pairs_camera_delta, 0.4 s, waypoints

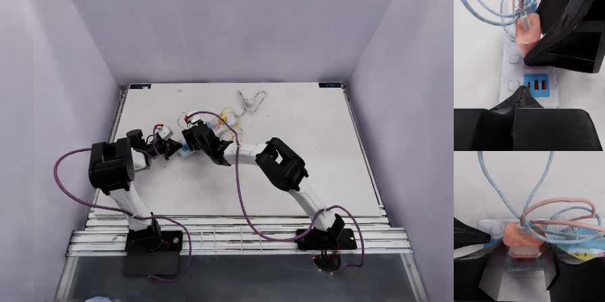R -147 -62 1066, -56 -44 70, 79 -53 30, 42. L -202 -26 1067, 77 -37 52, 61 67 -42, 0. Camera 946, -2 -51 -86

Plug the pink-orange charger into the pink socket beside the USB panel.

R: position x=-2 y=-6 z=-6 rotation rx=+1.0 ry=-1.0 rz=+0.8 grip=-42 | L: position x=-4 y=+18 z=+15 rotation rx=-5.0 ry=-2.0 rz=-1.0
